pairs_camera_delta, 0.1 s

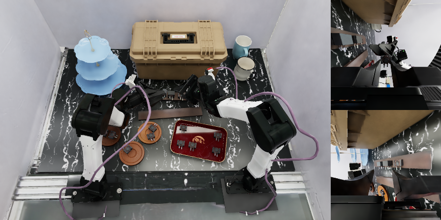R 75 -86 1031, -46 -40 79, 65 45 61, 58. L -19 -72 979, 86 -46 22, -4 -49 -87, 30. Camera 946, 0 -49 -87

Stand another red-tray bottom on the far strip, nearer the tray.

R: position x=-14 y=-17 z=-33 rotation rx=+4.9 ry=-16.6 rz=+8.3 grip=+1 | L: position x=+0 y=+0 z=+0 rotation rx=+0.0 ry=+0.1 rz=+0.0 grip=-11
